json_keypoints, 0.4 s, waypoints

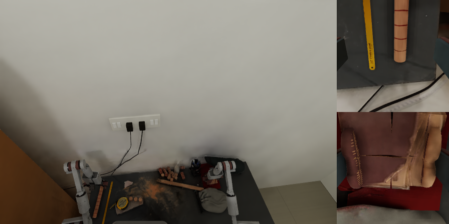R 497 -398 29, 18 -6 -98, 12 -99 9, 73. L 399 351 113, 0 0 -100, -1 100 0, 78. Camera -46 -63 1275, 70 -2 -72, 0 -100 2
{"right": {"points": [475.9, -390.5, 146.8, 492.0, -352.1, 25.0, 502.8, -444.5, 33.0]}, "left": {"points": [399.2, 350.8, 232.7, 399.1, 399.5, 112.6, 399.8, 301.7, 112.8]}}

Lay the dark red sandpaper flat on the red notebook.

{"right": {"points": [477.6, -390.0, 140.4, 480.8, -356.0, 17.3, 491.1, -442.8, 24.8]}, "left": {"points": [398.8, 348.5, 231.8, 398.9, 397.1, 111.7, 399.1, 299.0, 112.0]}}
